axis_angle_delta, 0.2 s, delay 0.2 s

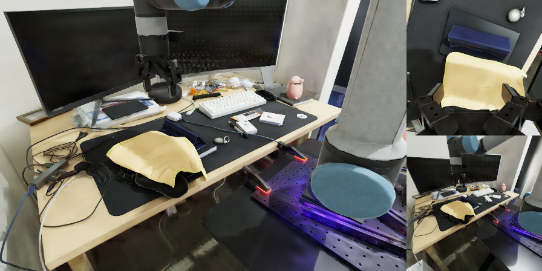R 488 174 218, 0 0 -100, -99 -17 0, 85. Camera -8 545 443, 56 -64 -52, -75 -66 0

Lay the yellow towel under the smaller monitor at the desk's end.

position: 1.7 7.2 -4.2; rotation: 0.02 0.01 -1.00 9.6
